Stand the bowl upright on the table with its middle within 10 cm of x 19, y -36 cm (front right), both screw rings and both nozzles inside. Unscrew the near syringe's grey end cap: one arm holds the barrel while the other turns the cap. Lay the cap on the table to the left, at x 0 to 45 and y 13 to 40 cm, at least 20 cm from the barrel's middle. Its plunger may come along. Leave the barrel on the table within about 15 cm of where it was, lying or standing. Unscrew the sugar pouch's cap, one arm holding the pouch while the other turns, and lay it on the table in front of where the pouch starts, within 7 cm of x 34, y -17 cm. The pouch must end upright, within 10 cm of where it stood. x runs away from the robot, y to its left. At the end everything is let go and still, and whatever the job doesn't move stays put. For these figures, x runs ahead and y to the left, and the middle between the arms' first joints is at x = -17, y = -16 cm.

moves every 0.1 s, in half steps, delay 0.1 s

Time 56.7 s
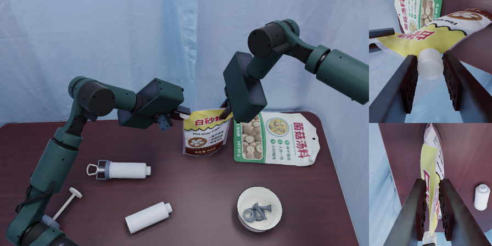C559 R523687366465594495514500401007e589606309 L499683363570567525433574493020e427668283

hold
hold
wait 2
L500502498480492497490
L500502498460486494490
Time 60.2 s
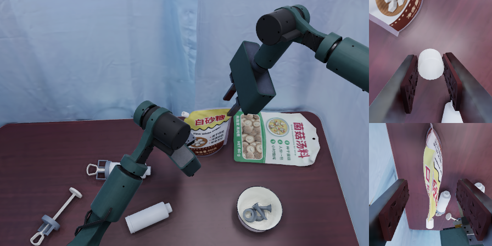C559 R527678367466594496514500401039e591600309 L499708341522596514563497422020e454668271

R516452503 L510588503503502516490
R508474502 L508560504501502510490
R502494500 L504536504
L504528504
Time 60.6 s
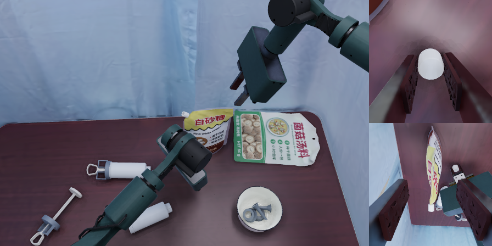C559 R530670368466594496513501401039e593596308 L501726341512598515562504421020e454669270

L504528504
L502516502500500500514
L500504500500500500514
L498502500500500500508
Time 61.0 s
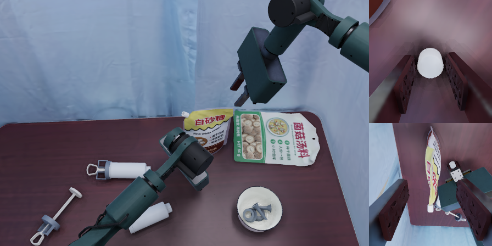C559 R530670367466594496513500401039e593596308 L502729343512598516562505421034e454669270

hold
hold
hold
hold
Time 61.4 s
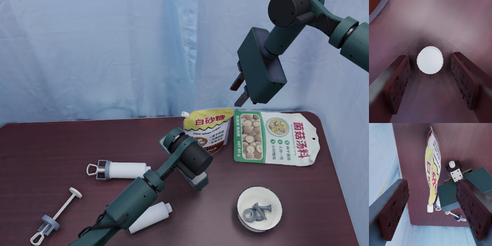C559 R530670367466594496513500401039e593596308 L502730343512598516562505421034e453669270

L498476498
L494454494
L489434487
L485420483
L473418477
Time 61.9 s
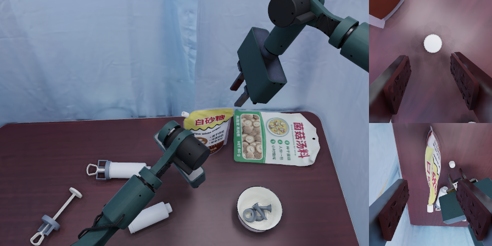C559 R530670367466594496513500401039e593596308 L499717340512598516562505422034e454669269

L463416470
L456420464
L450424461
L459444470
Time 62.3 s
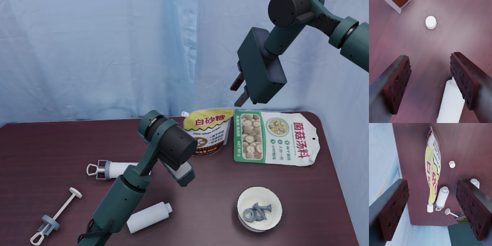C559 R530670367466594496513500401039e593596308 L490698332512598516562505422034e454670268

L473460481
L488480491
L498496498
hold
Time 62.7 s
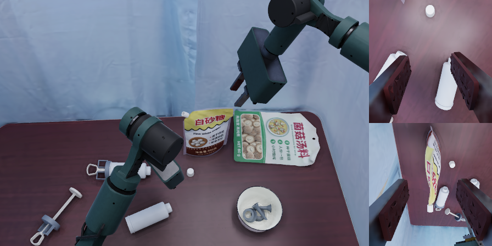C559 R530670367466594496513500401039e593596308 L486693330512598515562505422034e454670268

hold
hold
hold
hold
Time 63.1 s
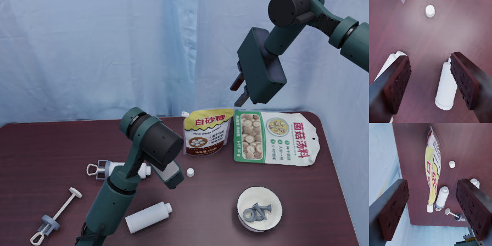C559 R530670367466594496513500401039e593596308 L486693330512598515562505422034e454670268

hold
hold
hold
hold
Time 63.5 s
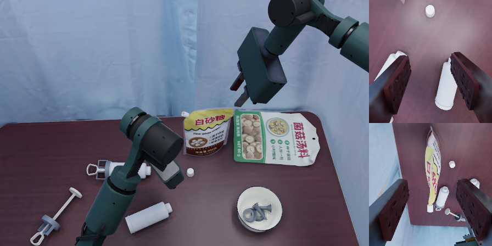C559 R530670367466594496513500401039e593596308 L486693330512598515562505422034e454670268

hold
hold
hold
hold
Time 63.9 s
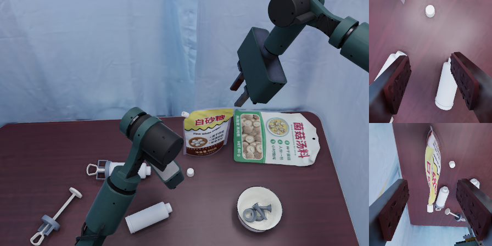C559 R530670367466594496513500401039e593596308 L486693330512598515562505422034e454670268

done
